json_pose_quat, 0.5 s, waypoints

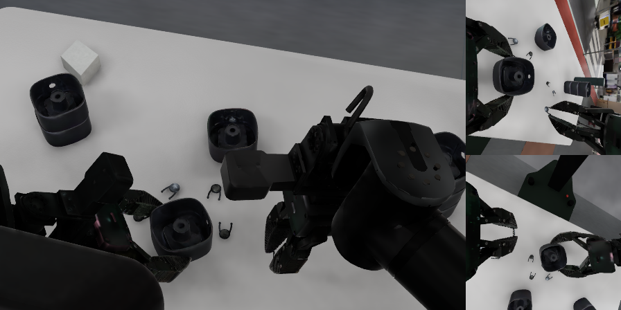R 404 -103 105, -12 28 -95, 92 39 0, 20. L 430 37 49, 45 -62 -64, -80 -60 3, 80. Camera -13 -144 951, 55 13 -83, 23 -97 0
{"right": {"position": [0.404, -0.103, 0.105], "rotation": [0.126, -0.548, -0.823, -0.084], "gripper": 0.020}, "left": {"position": [0.430, 0.037, 0.049], "rotation": [0.200, 0.814, -0.398, 0.372], "gripper": 0.080}}

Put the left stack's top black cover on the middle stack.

{"right": {"position": [0.402, -0.052, 0.095], "rotation": [0.128, -0.546, -0.824, -0.085], "gripper": 0.000}, "left": {"position": [0.394, -0.018, 0.014], "rotation": [0.256, 0.739, -0.490, 0.385], "gripper": 0.040}}
